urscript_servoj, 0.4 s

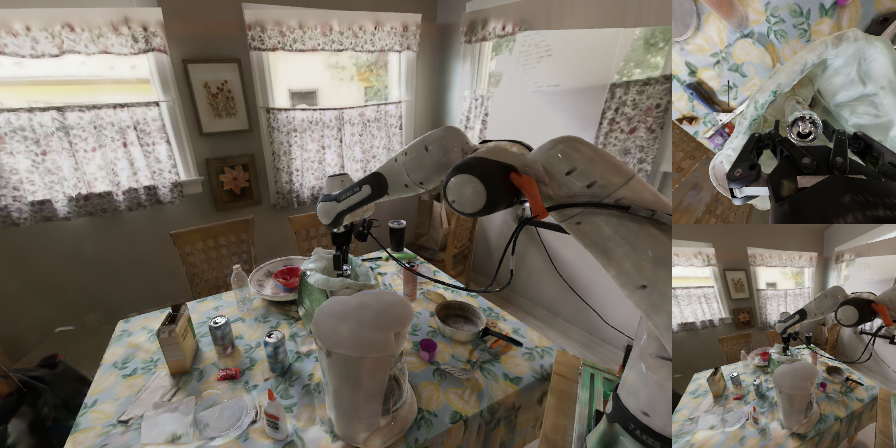R joints -2 49 -9 -72 7 121 -38, 745 -102 201, 0 1 -100, -47 89 0, 75. Camera 158 552 722, 63 -68 -36, -75 -66 -7
servoj([-0.0352, 0.8568, -0.1490, -1.2486, 0.1225, 2.1074, -0.6549])
rq_move(38)

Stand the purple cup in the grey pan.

servoj([-0.0291, 0.7246, -0.1615, -1.2974, 0.1115, 2.0128, -0.6412])
rq_move(37)
